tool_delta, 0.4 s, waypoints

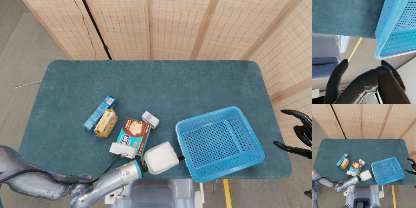R 378 398 84, -65 60 46, -14 -69 71, 100, tips -26 71 136, -32 156 134, -34 78 85, -46 79 69, -62 78 62. L 65 575 -12, 45 82 -36, 87 -31 39, 60, tips 24 88 123, 39 137 134, 37 79 83, 48 81 66, 63 82 57. Camera 733, 1 92 38, 100 -1 0

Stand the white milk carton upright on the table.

R500500500 L554371402471484456508i500501500m500500500
